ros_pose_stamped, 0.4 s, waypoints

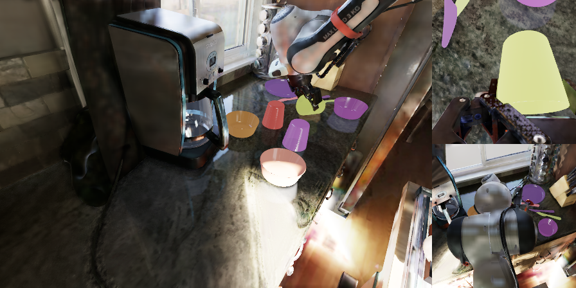R 488 -258 64, -28 -44 -86, -88 47 5, 74. Camera 263 537 442, 51 -61 -61, -75 -66 2
pose: {position: {x: 0.4885, y: -0.2577, z: 0.0642}, orientation: {x: 0.503, y: -0.822, z: 0.119, w: 0.241}}
gripper: {position: 0.0735}

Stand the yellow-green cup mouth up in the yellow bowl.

pose: {position: {x: 0.4886, y: -0.2517, z: 0.0798}, orientation: {x: 0.522, y: -0.822, z: 0.096, w: 0.208}}
gripper: {position: 0.0334}
